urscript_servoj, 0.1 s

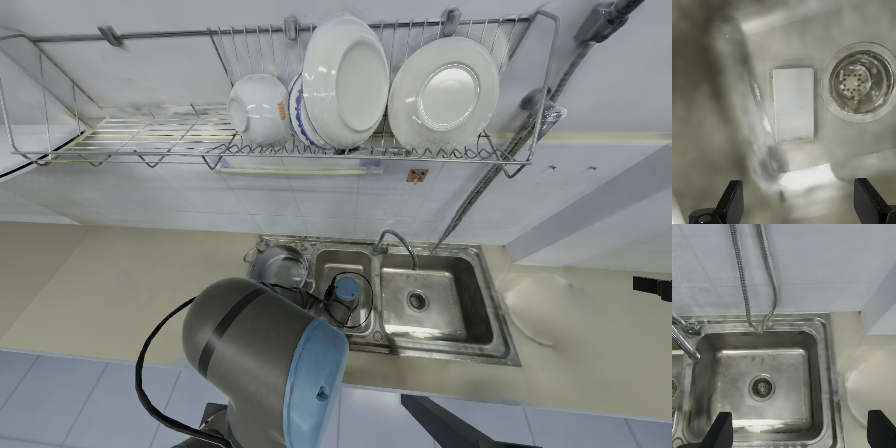R joints -72 -55 -111 -77 82 16, 383 -430 612, 48 0 -88, 0 -100 1, 88. L joints -112 -137 -120 -16 86 -99, 394 57 -5, -5 -2 -100, 97 -22 -5, 75. Camera 260 62 941, 52 8 -85, 9 -100 -4
servoj([-1.2575, -0.9638, -1.9405, -1.3476, 1.4358, 0.2775]) # right
rq_move(0) # right
servoj([-1.9530, -2.3911, -2.0949, -0.2764, 1.5030, -1.7294]) # left
rq_move(38) # left

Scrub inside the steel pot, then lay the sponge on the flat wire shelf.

servoj([-1.9259, -2.5719, -2.0627, -0.1289, 1.5016, -1.7083]) # left
rq_move(37) # left
